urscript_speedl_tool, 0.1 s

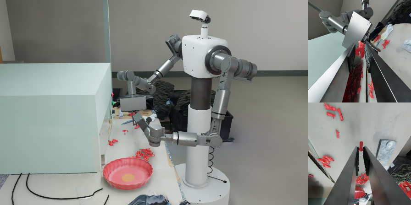R -126 792 1771, 7 98 -19, 99 -5 14, 8. L -88 697 1645, -29 -4 96, 51 84 19, 18. Camera 878, 0 34 94, 100 0 0

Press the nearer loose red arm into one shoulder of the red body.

speedl(in_tool([-0.014, 0.010, -0.018, -0.06, -0.21, 0.08]), a=5) # right
rq_move(255) # right
speedl(in_tool([0.000, 0.000, 0.000, 0.00, 0.00, 0.00]), a=5) # left
rq_move(255) # left
